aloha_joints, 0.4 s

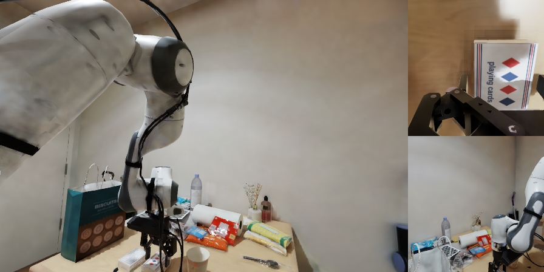R joints -19 33 24 -130 -36 158 37, 505 93 30, 0 1 -100, 0 100 1, 84. Camera -32 -297 450, 92 38 8, 38 -93 3
[-0.323, 0.583, 0.424, -2.270, -0.632, 2.756, 0.648, 0.95]

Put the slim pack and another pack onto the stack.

[-0.388, 0.486, 0.518, -2.311, -0.556, 2.695, 0.608, 0.96]
